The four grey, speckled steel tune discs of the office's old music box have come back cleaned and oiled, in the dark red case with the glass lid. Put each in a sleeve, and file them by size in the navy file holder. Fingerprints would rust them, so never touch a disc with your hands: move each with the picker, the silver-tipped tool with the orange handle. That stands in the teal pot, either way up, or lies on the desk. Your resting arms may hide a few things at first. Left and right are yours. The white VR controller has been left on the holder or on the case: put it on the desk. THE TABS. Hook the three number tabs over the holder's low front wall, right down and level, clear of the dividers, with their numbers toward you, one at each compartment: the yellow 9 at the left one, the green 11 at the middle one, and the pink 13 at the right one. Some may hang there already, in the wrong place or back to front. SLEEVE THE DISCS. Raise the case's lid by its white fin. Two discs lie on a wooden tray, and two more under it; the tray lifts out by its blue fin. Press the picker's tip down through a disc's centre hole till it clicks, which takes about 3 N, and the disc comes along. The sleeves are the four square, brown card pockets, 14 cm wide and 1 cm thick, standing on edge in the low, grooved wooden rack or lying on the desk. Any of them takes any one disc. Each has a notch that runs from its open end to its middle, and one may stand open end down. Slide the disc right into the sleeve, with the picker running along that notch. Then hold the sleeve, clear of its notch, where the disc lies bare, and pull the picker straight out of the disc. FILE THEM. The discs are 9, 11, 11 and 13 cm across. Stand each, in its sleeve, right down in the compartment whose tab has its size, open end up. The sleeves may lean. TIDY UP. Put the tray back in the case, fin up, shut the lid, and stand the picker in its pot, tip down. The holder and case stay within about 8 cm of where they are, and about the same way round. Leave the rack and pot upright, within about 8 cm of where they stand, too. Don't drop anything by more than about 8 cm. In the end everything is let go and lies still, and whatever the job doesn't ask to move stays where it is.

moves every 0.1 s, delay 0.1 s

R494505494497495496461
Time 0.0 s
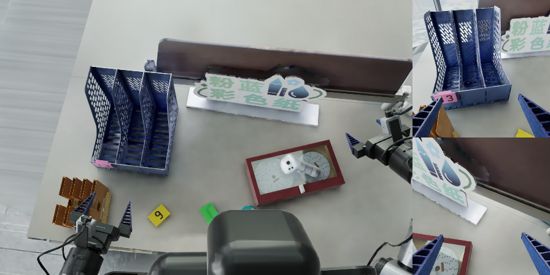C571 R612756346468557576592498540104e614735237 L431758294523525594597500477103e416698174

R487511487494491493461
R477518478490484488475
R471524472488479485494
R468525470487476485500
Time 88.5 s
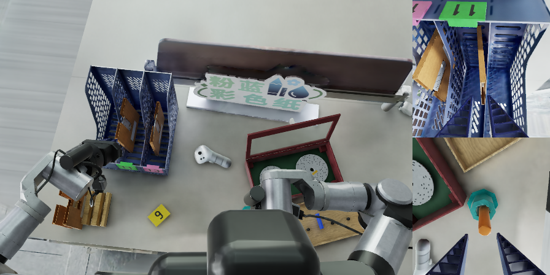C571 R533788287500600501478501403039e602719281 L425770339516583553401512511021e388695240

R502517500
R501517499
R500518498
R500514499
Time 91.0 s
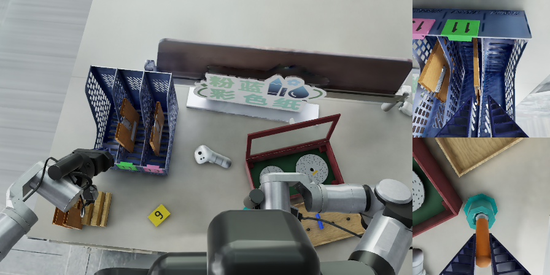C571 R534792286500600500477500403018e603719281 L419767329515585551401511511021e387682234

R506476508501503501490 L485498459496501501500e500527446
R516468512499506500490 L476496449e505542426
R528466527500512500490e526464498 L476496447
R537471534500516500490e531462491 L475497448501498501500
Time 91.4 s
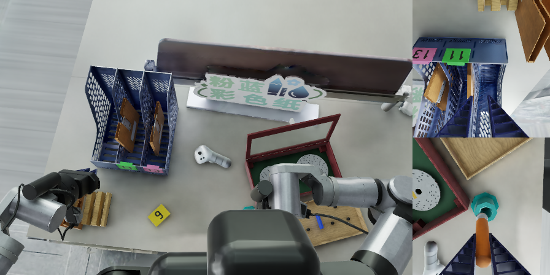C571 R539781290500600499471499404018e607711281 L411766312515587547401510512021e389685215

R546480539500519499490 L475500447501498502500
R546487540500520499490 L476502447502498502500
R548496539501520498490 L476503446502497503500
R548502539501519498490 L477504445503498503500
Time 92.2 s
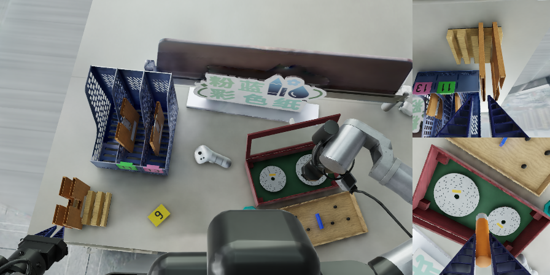C571 R577777319502600500429501430018e623696269 L392770272506584554400501510021e414692175

R530522521500508501490e499516496 L501507507
R512533509500504501490 L500502503
R501530500
R501522498
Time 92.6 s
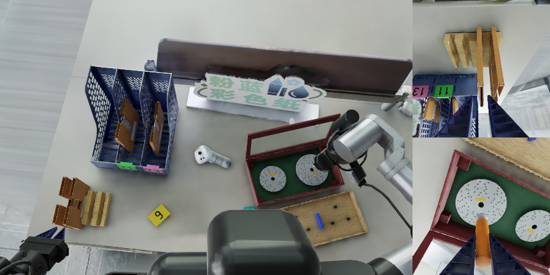C571 R588786326500600500422500437018e623701268 L392772272505584554400501509021e414694175

R499510499
R499504498
hold
hold
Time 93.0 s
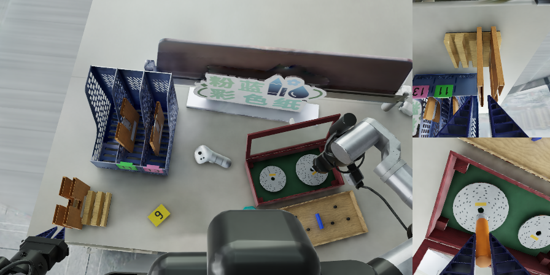C571 R588790326500600500422500437018e623703268 L392772272506584554400501509021e414694175

hold
R500504500 L500504502
R501507501501500501490 L500508505
R501509500 L501511507
R502510499501500501490 L501513509
R500510499 L502514509
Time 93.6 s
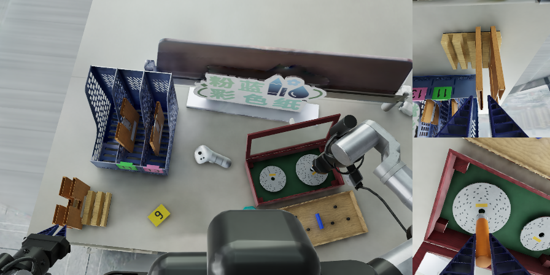C571 R588793326499600502422500437018e623704267 L392776275505584554400500509021e412696177

R501509499 L502514508
R500508500 L501514508
R501509500 L501514508
R500508499 L502511507
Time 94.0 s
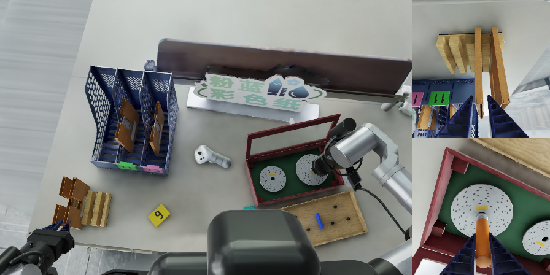C571 R588797326499600502422500437018e622706267 L392781278505584554400500509021e409699180

R500506500 L502508505
R500503500 L501504502
hold
hold
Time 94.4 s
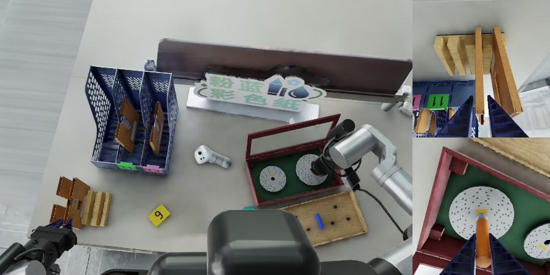C571 R588798326499600502422500437018e622707267 L392784280505584554400500509021e408701181

hold
hold
hold
L500501500500500500479
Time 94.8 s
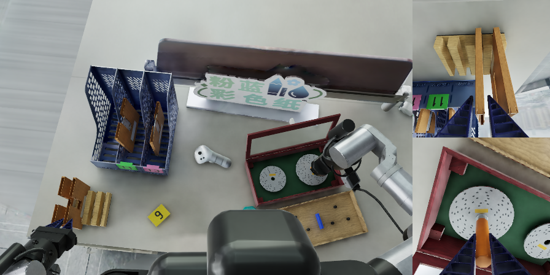C571 R588798326499600502422500437018e622707267 L392784280505584554400501509021e408701181

L500501500500500500479
L500500500500500500490
L500500500500500500491
L500500500500500500491
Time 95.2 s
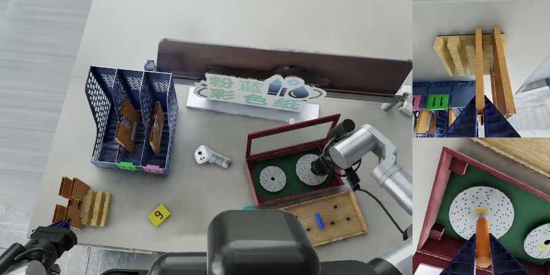C571 R588798326499600502422500437018e622706267 L392784280505584554400501509010e408701181

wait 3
R500492500 L500493500
R500484500 L500486500
R500469501 L500475500
R499460502 L500469500
R489455502501499502490 L521469501501502494491
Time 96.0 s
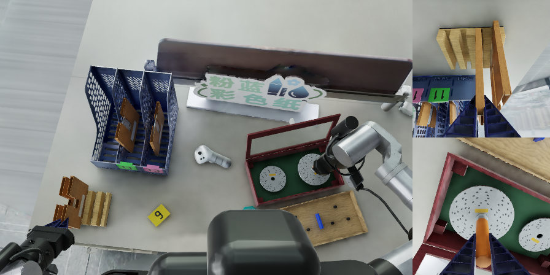C571 R588790325499600501422499437018e624703266 L392777280506584554400501509010e408697180

R479454499501498504490 L541472500502503487491
R463457496501496507490 L556478504503505483491
R452460494502495510490 L562483509504506481491
R445461493502495511490e496503506 L565485516505507480491
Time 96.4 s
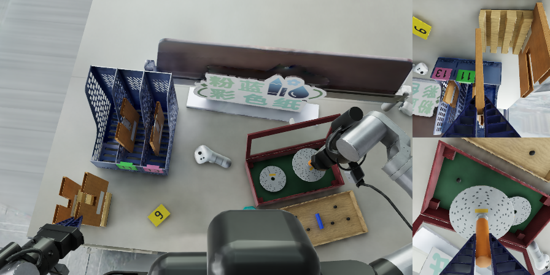C571 R577773324491600501424494435018e625696267 L410767281525579555403520514010e410695178

R446461494503495511490e494505508 L564486519505508481491
R444462495504496512490 L564487524504509483491
R446463495504497512490 L563488527502509484491
R443463496505497512490 L562489531501509487491
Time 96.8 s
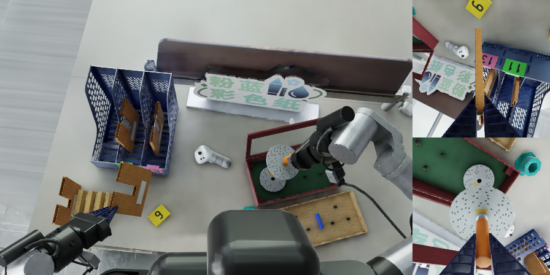C571 R555758322475597504429485431018e622697271 L437761288551567555414544526010e406701184

R443464497506497512490 L561490532499510489491
R442465498506497513490 L560490533497511491491e459497566
R443466498507498513490 L558491535495511493491e461491580
R442467500508499513490e479514518 L556494536491510497491
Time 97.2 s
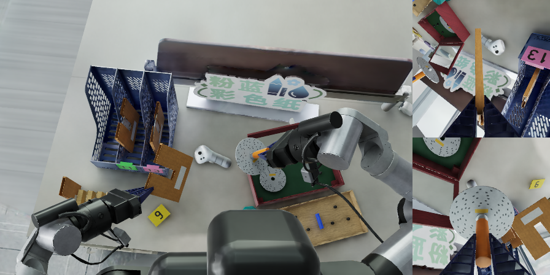C571 R532745322458590511434479428018e617699277 L462757301567559544426558534010e394704206

R441468500508499513490e475516519 L555494538490510499491
R440469502508500514490 L543494532492509500491
R440470504509501514490 L534496526492507501491e510520560
R440474506509502513490 L518496515496504501491
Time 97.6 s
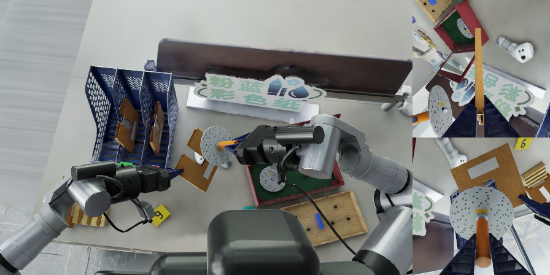C571 R508732324443579523437476426018e607705284 L481756313572563527431564534010e389704238

R440476508509502513490 L505497505
R453492506507502511490e469524507
R467508505505503508490e477529498
R485516501502502504490
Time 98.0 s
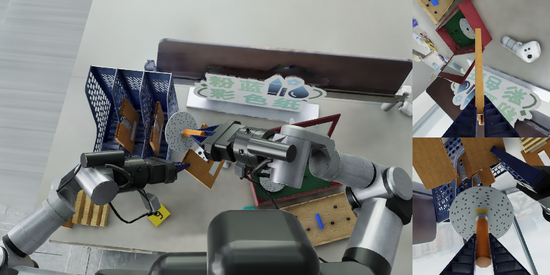C571 R487726329432564535438475425018e596711289 L484755316572565524431564534010e391706245

R496514497
R501508499
R501502499
hold
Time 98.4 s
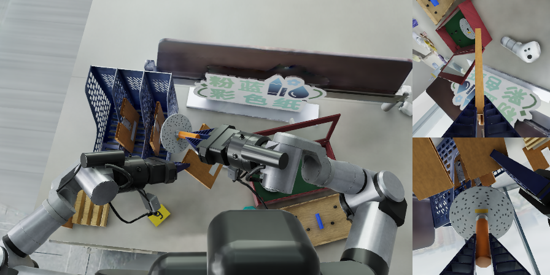C571 R485730329431563536438474426018e594717288 L484755316572565524431564534010e391706245

hold
R501500500
R502501501
R504502502
R506502503499500500490
R507504502
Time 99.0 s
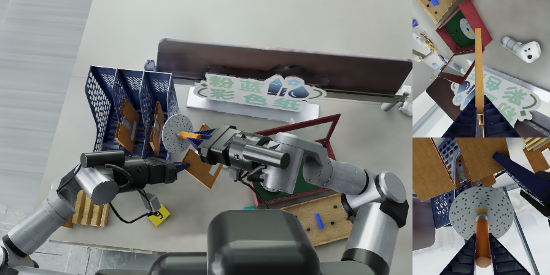C571 R486731329431563536438474425018e595717287 L484755316573565524431564534010e391706245

R507506501
R508510498
R509511496
R512515494
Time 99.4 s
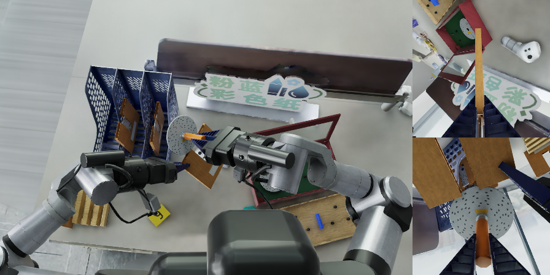C571 R489734329431563535438474426018e599718284 L484755316573565524431564534010e391706245

R514519493
R516522492
R516522492e514514477
R515521492e513514477
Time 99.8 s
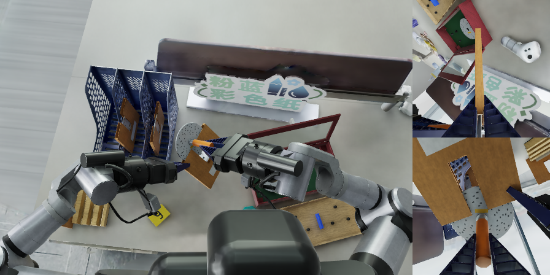C571 R495742326431563536438474426018e604722277 L484755316573564524431564534010e391706245

R515519493
R515519493
R515519493
R513517493
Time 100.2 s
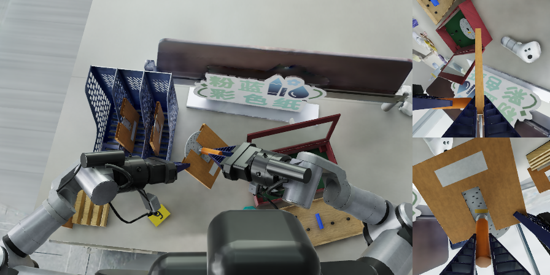C571 R500750323431563536438474426018e610725268 L484755316573564524431564534010e391706245

R512516494
R509512495
R506508497
R502503498e500504494
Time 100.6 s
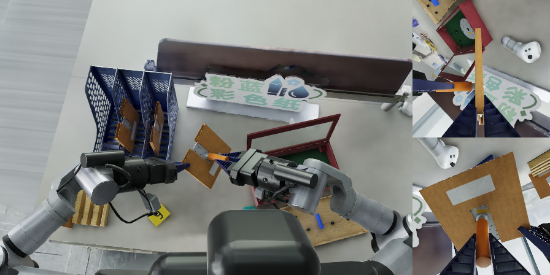C571 R505755321431563536438474426018e613726263 L484755316573564524432564534010e391706245

R501502499e499504496
hold
hold
hold
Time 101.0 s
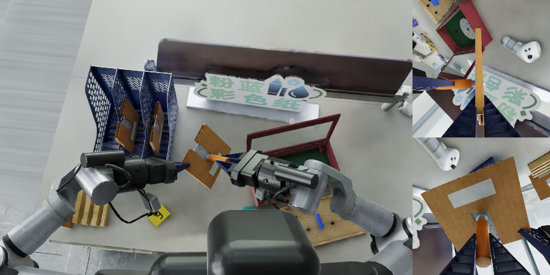C571 R505756320431563535438474426018e613727261 L484755316573564524432564534010e391706245

R501498499
R503497498
R505494497
R507493497
R508493497
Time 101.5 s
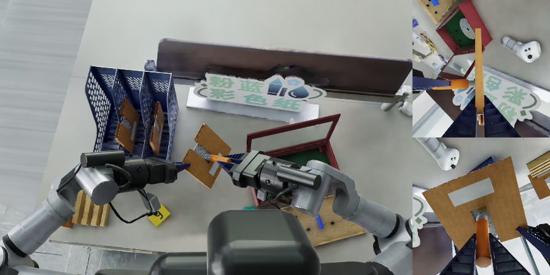C571 R506754319431563535438474426018e615726261 L484755316573564524431564534010e391706245

R508494497500501500490
R506495498
R505496498
R503498499
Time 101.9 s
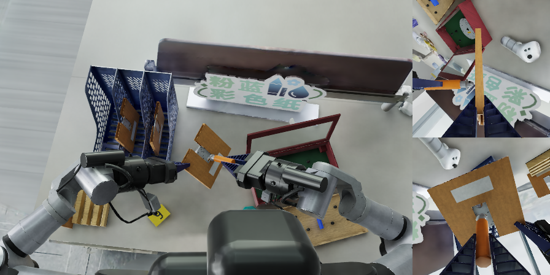C571 R509752318431563536438474426018e617724259 L484755316572565524431564534010e391706245

hold
hold
hold
R508495497 L490495493496499505491
R515491494499500499490 L479489486493498510491
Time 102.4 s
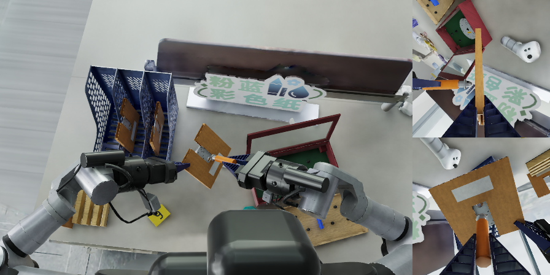C571 R510752318431563536438474426018e618722259 L483755315572566523430564533010e390704245

R532507498494501488490 L459482485492495522491
R546526502489502478490 L445480484491492531491
R552533507488502473490 L437482492497490534491
R551535506487502472490e490489526 L435488497500488534491
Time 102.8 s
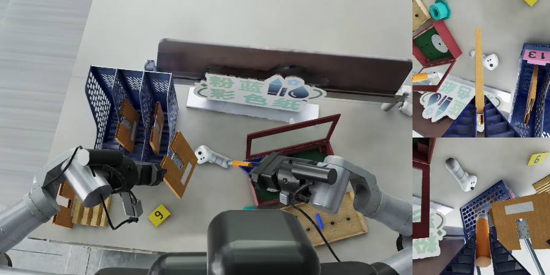C571 R524757316446580528432478430018e622713262 L464749310542588521410539518010e388684245

R550535506487502472490e484496526 L436497503504487530491
R548535505486503473490 L439502509508488526491
R546536505488503475490 L460512527510497514491
R542537504489502478490 L482517545513506503491
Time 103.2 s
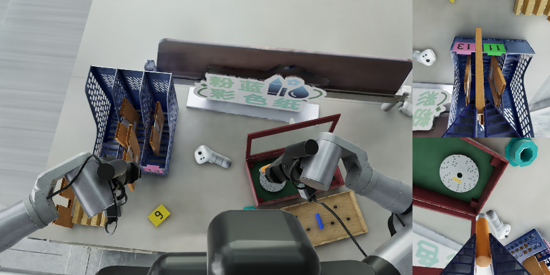C571 R545772317482598510424493436018e617710272 L439748314501594533400500504010e389676245

R525538502493501486490 L491524549512507498491
R510538501497501494490 L492527545511507497491e499546503
R502531498 L497535535507503498491e503555506
R502523497 L499541527504498499491
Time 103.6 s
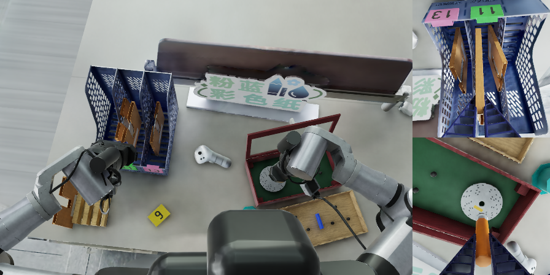C571 R554786318498600502422500437018e612713276 L436757334506587549401499514010e389689247

R501511499 L504543523503498499491
R501505498 L503542523504498499491
L502536516
L501530510e512530502
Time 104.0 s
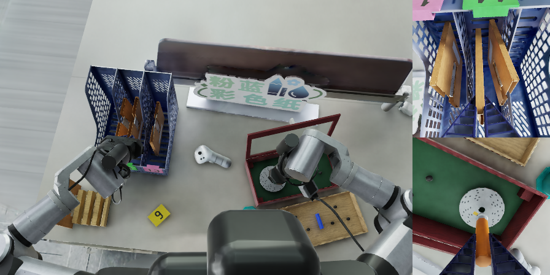C571 R554790318499600502422500438018e611715275 L437774343506584554401500512010e393707250

L500519506e509522500
L499513502
L499505501
hold
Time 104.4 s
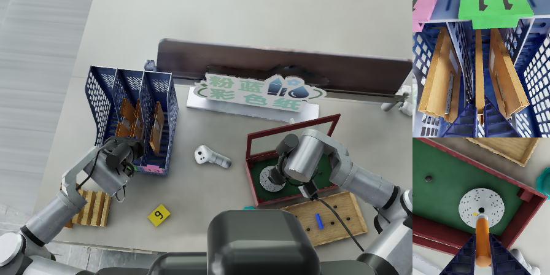C571 R554790317499600502422500437018e611715275 L437781346506584554401500511010e396715251

hold
hold
hold
L501500500500499500514
L500500500500499500513
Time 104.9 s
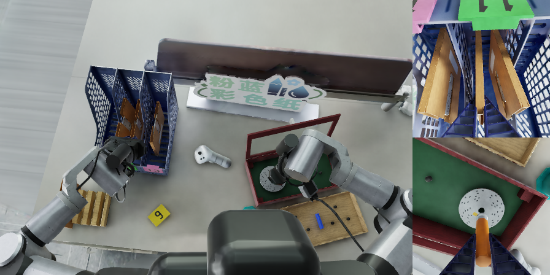C571 R554791317499600502422500437018e611715275 L437781346506584554401500511011e396715251

L500500500500500500510
hold
hold
hold
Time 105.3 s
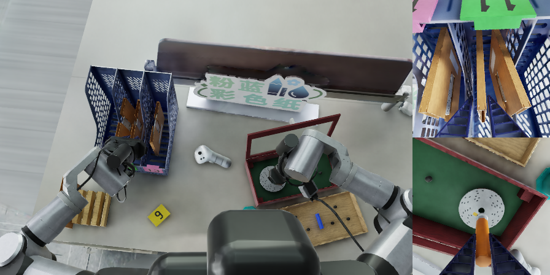C571 R554791317499600502422500437018e611715275 L438781346506584554401500511021e396715251

hold
L499492495500500500540
L499484490500500500540
L500474480498499499540
L501469471496499497524
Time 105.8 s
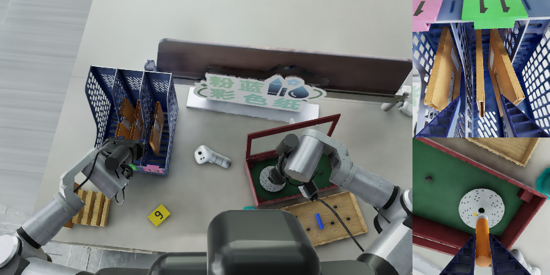C571 R554791317499600502422500437018e611715275 L437777342506584553401501510061e394712249

L505487466485496491511
L508509463474492486500e502500508
L506516468472488486500e507513514
L507518470472486486500
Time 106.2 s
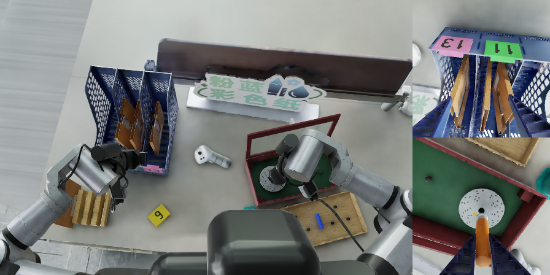C571 R554791317499600502422500437018e611715275 L439775327515595529401516499077e392706249

L506520470472485487500
L505522470472484488500
L504523471471483490500
L504524472471482491500
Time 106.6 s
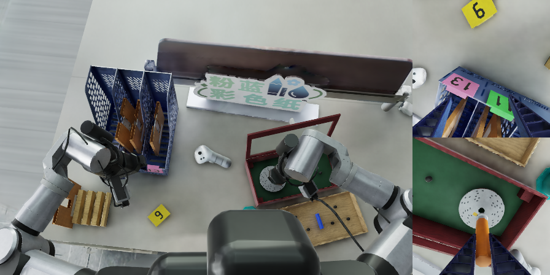C571 R554791317499600502422500437018e611715275 L441784313529595493409526468077e397712256

L507524473471482493500
L508525473470482495500
L513526475473484498500
L515528475475486500500
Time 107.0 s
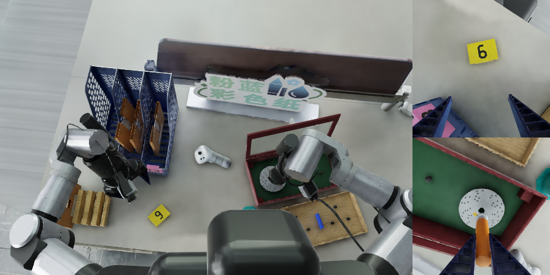C571 R554791317499600502422500437018e611715275 L444794302542583463423511438077e404719263

L514522482486493500500
L509516489496498500500e502501502
L505508496e497496500
L499503498
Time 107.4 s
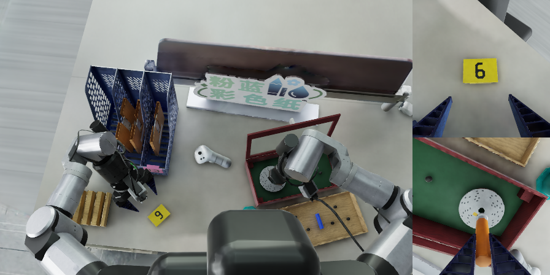C571 R554791317499600502422500437018e611715275 L449802295546576454429500430077e409723266

hold
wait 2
L503505498
L507510496
L510515492
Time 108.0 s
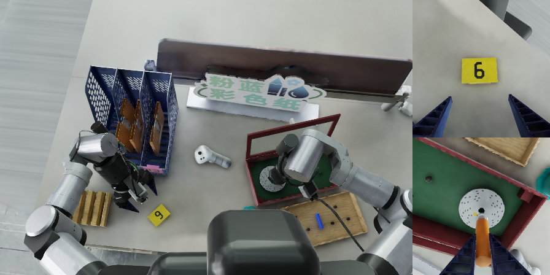C571 R554791317499600502422500437018e611715275 L449804295545577454429500430077e409723266

L511516491
L510515490
L510513491
L508510493e500501499
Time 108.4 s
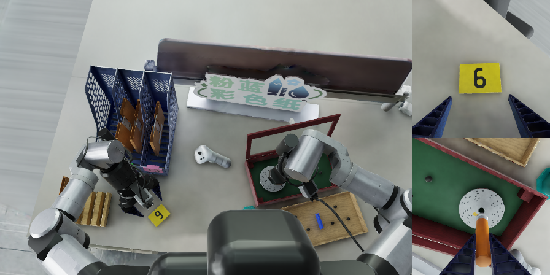C571 R554791317499600502422500437018e611715275 L453809291545577454429500430077e410726264

L506508494e500500500
L501504497
hold
hold
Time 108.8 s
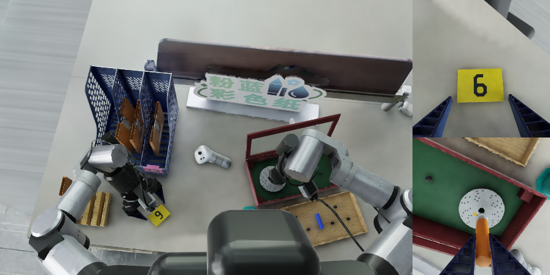C571 R554791317499600502422500437018e611715275 L454812290545576454429500430077e410727264

hold
L500501499500500500494
L501501499500500500494
L501500500500500500488
L501500500500500500488
L500500500500500500488
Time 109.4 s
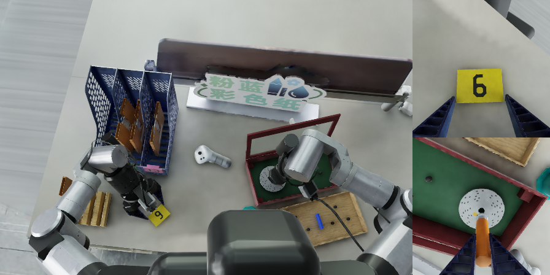C571 R554791317499600502422500437018e611715275 L454812289545576454429500430066e410727264

L500500500500500500488
L500500500500500500488
L500500500500500500488
L500500500500500500494
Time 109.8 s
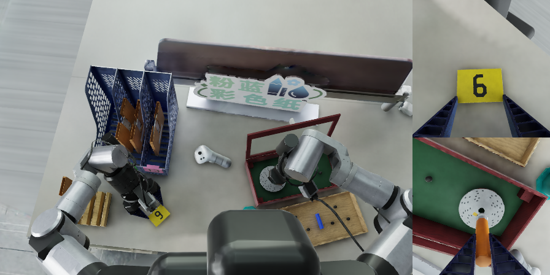C571 R554791317499600502422500437018e611715275 L455812289545576454429500430062e410727264

L500493500500500500494
L500485500500500500494
L497475505507502501504
L495469509514504501500
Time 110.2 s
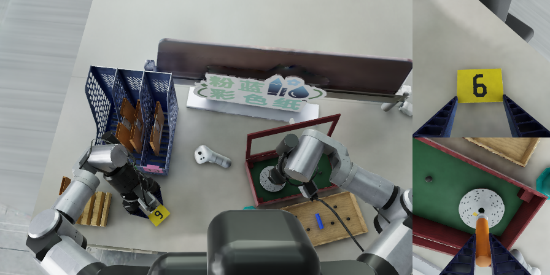C571 R554791317499600502422500437018e611716275 L455808290545577455429501430062e408724262

L491476514524507503500
L487486515531509505500
L485486509533511508500
L483483505532511511500
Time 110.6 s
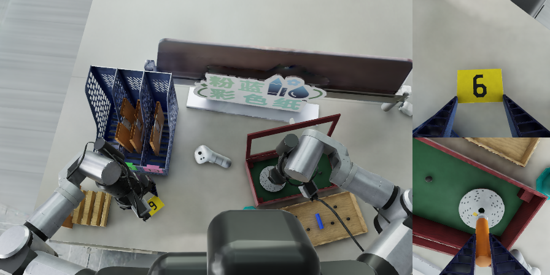C571 R554791317499600502422500437018e611716275 L450800297537591483422521442062e396715251

L482480502530511512500
L480478502530511513500
L474477505529512515500e497489444
L472478506528512516500e503490444
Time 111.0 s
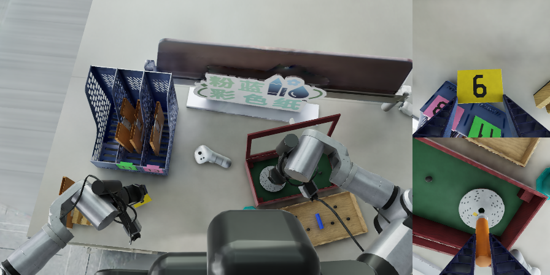C571 R554791317499600502422500437018e611716275 L440792300520595523409527468062e390709230

L465479515528512516500
L461480519527513516500
L454483529525512515500e513503463
L451487534522511513500e510508479
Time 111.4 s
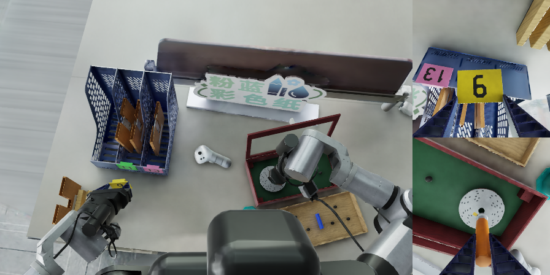C571 R554791317499600502422500437018e611716275 L426783309509581559401513497062e391705211

L455495537518508510500
L463504532513507507500
L480510520507504503500
L491514508
